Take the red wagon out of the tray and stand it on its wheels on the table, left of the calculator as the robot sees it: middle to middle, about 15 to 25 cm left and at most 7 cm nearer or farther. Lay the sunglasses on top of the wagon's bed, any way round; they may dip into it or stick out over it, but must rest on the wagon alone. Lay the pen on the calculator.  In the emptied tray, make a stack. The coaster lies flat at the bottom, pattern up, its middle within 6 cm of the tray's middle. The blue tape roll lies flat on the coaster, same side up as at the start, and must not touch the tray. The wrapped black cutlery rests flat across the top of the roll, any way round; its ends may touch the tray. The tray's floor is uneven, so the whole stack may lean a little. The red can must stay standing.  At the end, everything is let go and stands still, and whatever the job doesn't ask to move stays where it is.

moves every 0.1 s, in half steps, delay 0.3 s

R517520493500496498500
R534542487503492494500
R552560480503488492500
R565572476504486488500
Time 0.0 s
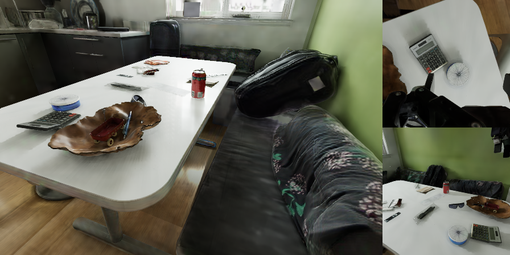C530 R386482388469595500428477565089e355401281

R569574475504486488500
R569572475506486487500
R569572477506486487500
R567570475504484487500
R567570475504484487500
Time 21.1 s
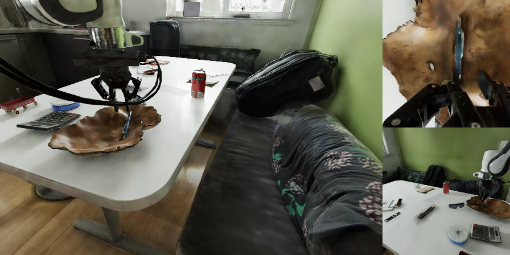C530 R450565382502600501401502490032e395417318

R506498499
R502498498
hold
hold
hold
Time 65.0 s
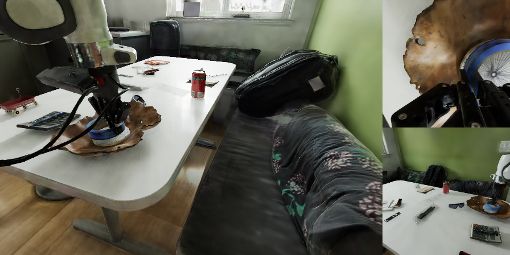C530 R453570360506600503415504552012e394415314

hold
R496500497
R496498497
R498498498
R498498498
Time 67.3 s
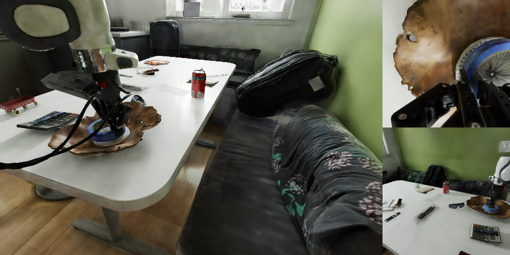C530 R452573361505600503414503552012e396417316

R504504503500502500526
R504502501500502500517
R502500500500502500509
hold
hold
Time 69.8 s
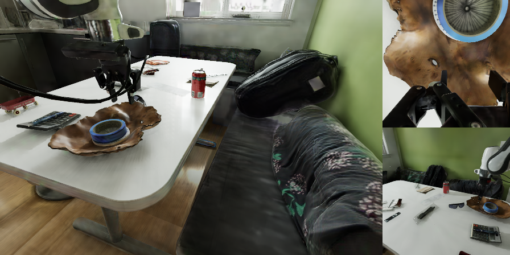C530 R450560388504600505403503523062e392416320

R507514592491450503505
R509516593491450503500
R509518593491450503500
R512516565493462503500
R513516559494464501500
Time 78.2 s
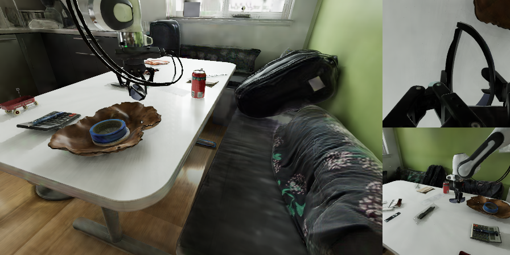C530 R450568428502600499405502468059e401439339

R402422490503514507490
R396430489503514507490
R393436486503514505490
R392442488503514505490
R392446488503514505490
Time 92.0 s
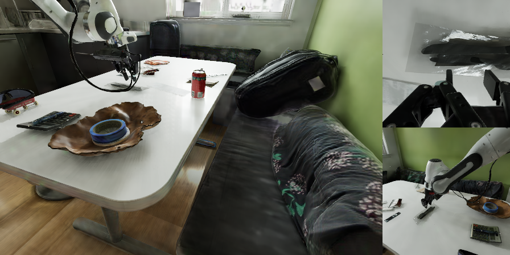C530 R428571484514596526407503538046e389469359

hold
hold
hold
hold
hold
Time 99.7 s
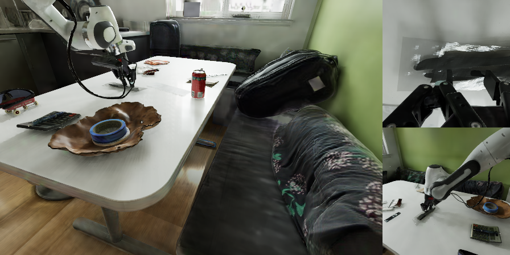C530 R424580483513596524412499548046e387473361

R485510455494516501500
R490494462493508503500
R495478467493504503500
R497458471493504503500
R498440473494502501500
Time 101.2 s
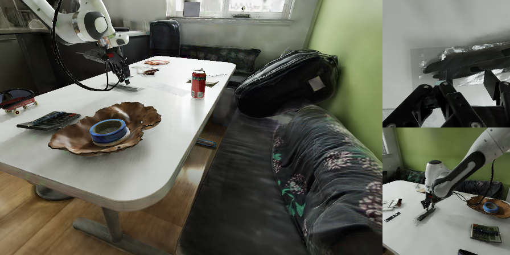C530 R422573477516596521422500562046e383462360

hold
R500504502
R501504504
R501502506
R501502506
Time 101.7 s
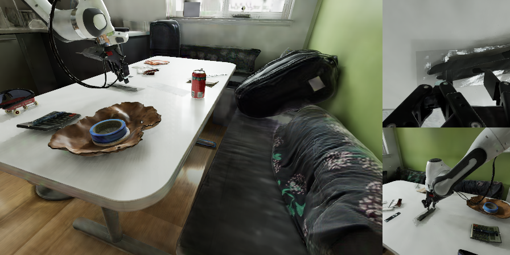C530 R421572476516597519422500563046e382459359

R501502506
R501502506
R501502506
R501502506
R503504517500486500500
R505506529500474500500
R508508538500464502500
R510514540499462504500
R512514536499466504500
R513514534499470504500
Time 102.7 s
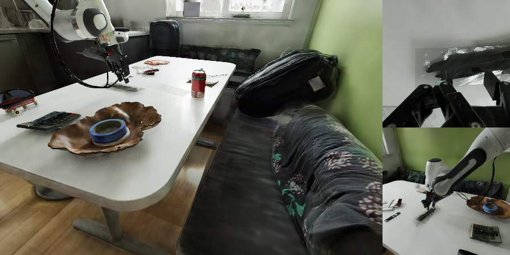C530 R421571477516597520419501558046e383460359

R511518530499480504500
R508522528499486504500
R507532521501492504500
R503542517502494502500
R504540511502494502500
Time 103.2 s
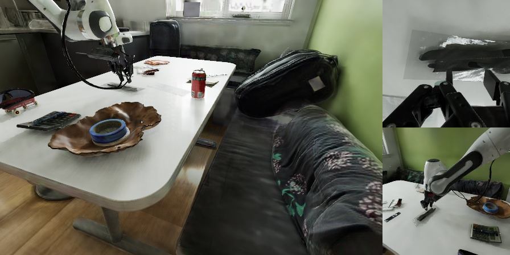C530 R422573481512597521411502545046e385467360

R505534509502496502500
R503526509504496503500
R503520509504496503500
R504514511504496503500
R504510511504496503500
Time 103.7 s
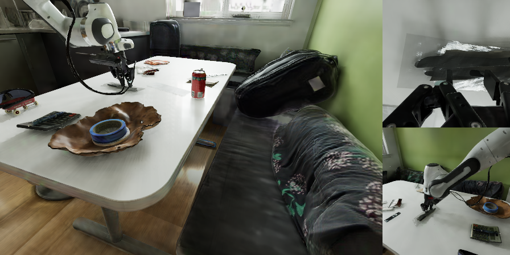C530 R422579481511597520410502544046e386472361

R500510502504506503500
R497510491504516503500
R493510483504524503500
R488510472504530501500
R484510463502532500500
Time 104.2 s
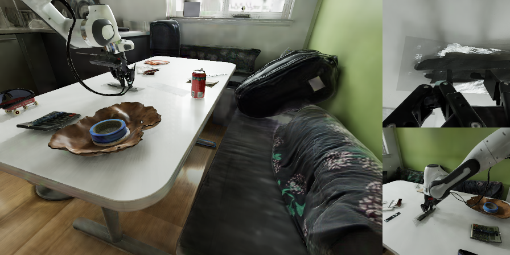C530 R422580481511597520411501545046e385473361

R481510456500534500500
R482510461498524502500
R485510465498514502500
R490494472498506502500
R496478477
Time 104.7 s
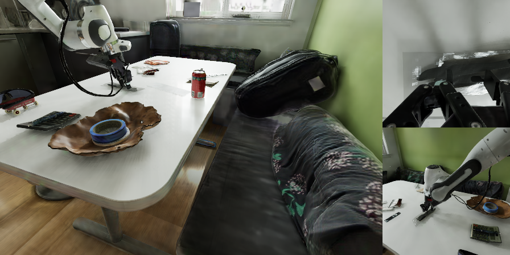C530 R421580479515597520420500561046e383470361

R497456481
R496440485
R496448485
R495464481
R493482479
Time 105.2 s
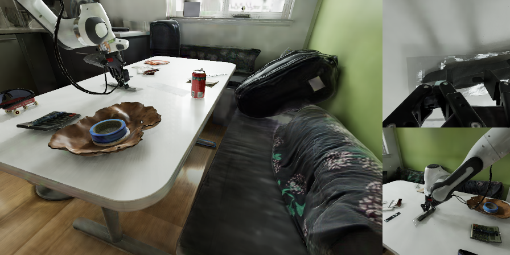C530 R420578478516597519423501564046e382466361

R493494479
R495498481
R495498483
R496496487
R498494489
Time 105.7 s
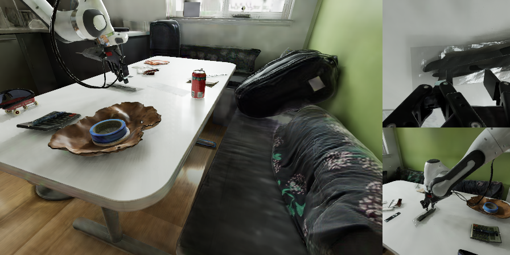C530 R420572478516597519423500564046e382461360

R499494494
R498496498
hold
hold
R500504502
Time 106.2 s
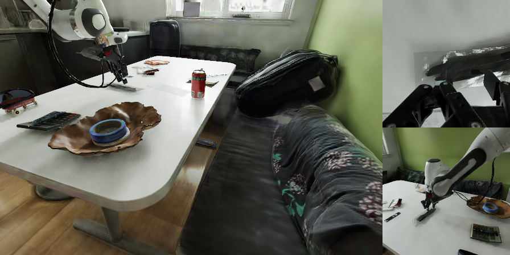C530 R420572475516597518423500564046e382460360

R502504502
R502502502
R501502504
R501502504
R501502504
R501502504
R504504525505494497500
R504506547509488495500
R508508564513484492500
R508512576516482490500
R509518579516482490500
R512518577516482490500
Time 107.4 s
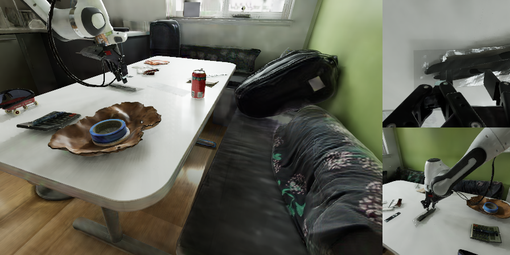C530 R419571477516597519421501562046e381460360

R513516569515486492500
R512514563515488492500
R512522553513492494500
R511532544511496496500
R510528536509498497500
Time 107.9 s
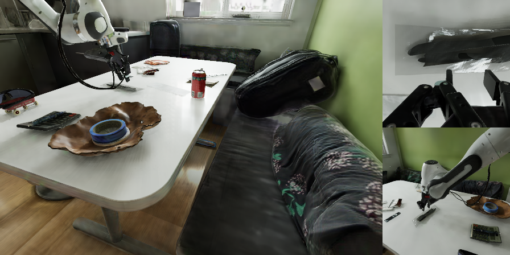C530 R420572485517595525416501554046e381468362

R509532530507498497500
R508530524506498499500
R507528519506498499500
R507524517
R506520515
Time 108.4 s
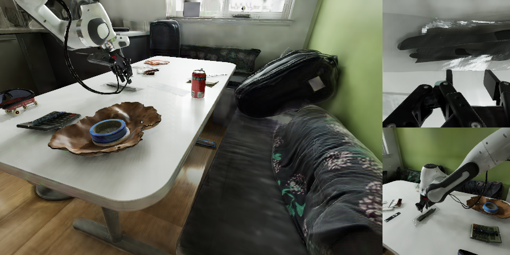C530 R420576489518594528414501552046e381475363

R506520515506500499500
R506518513506500499500
R506516515506500499500
R506516515506500499500
R508512515508500499500
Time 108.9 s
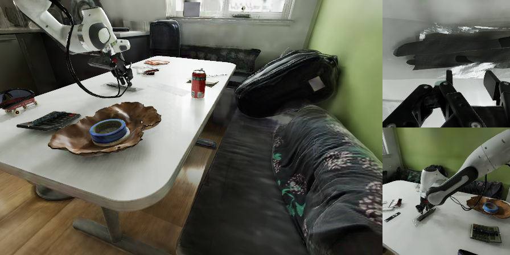C530 R420580489518594528414501551046e381479363

R508510515508500499500
R508508515508500499500
R508508515506500499500
R508508513506500499500
R506508513
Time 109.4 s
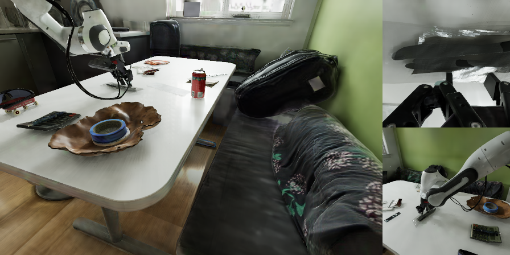C530 R420582489518594528414501551046e381480363

R507508509
R505508505
R502508500
R500508498
R499508496
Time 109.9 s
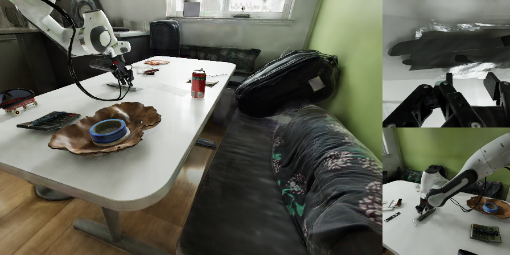C530 R421582491518594530414500551046e382482363

R499508496
R497508493
R497508493
R497508493
R497508493
R497508493
R495502491
R494498489
R491498482
R486498473
R478498460
R470498446
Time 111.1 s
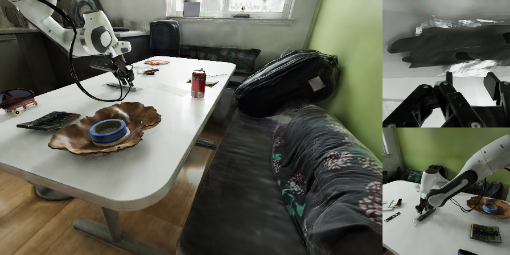C530 R421582492518593531414500551046e382482363

R464498435494502501500
R458498422491504503500
R457498416489504502500
R458500408489504502500
R461500406488504502500
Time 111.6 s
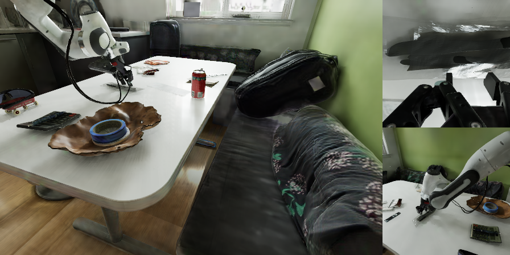C530 R420581491519592535413499550046e382477363

R465500405488504500500
R468500410488504500500
R474500413490506500500
R480498422490506500500
R487498431490506500500
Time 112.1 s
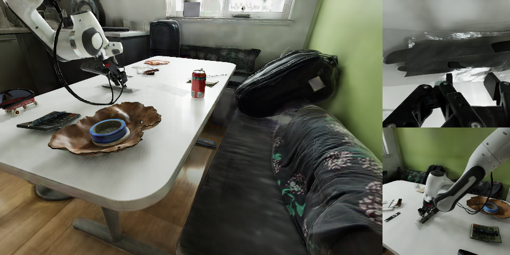C530 R414581484518592535413498549046e380468362

R494484440490506500500
R498470449490506500500
R499448455492506501500
R501428460492504499500
R502428464492504499500
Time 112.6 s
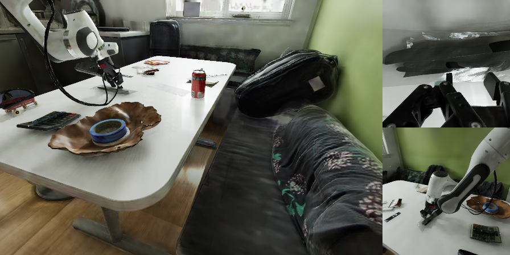C530 R411581479517592534413498549046e379462361

R502438464492504499500
R502452462492504499500
R502464462492504501500
R502470464492504501500
R504470466492504499500
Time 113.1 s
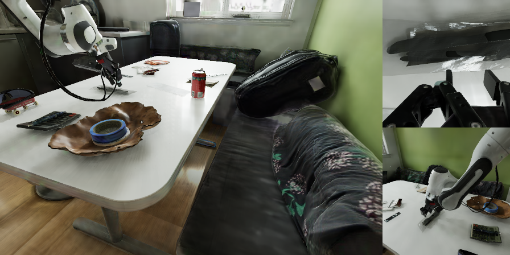C530 R411576479518592534413498550046e378458360

R503470470494504499500
R502472476494504499500
R499480482
R498490489
hold
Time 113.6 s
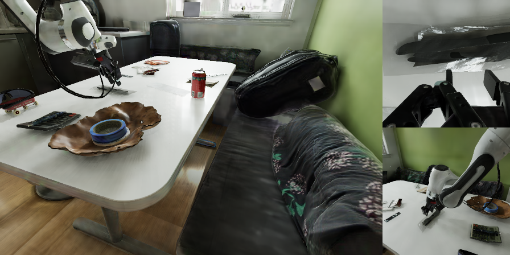C530 R411574476518593532414500550046e378455359

R500506502
R499508506
R501506508
R500506510
R502506511
